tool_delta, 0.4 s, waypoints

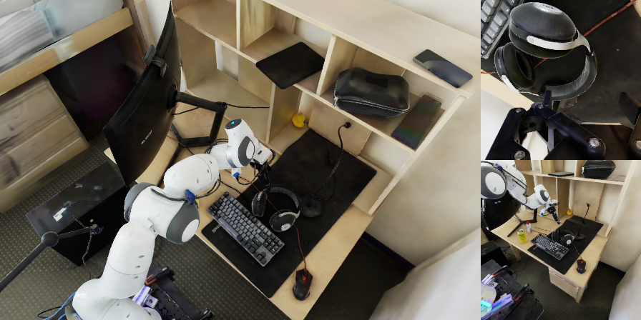R 128 1220 713, 45 88 -17, 2 18 98, 88. Camera 1368, 0 83 55, 100 0 0

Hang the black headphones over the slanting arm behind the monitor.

R495522506497496503500
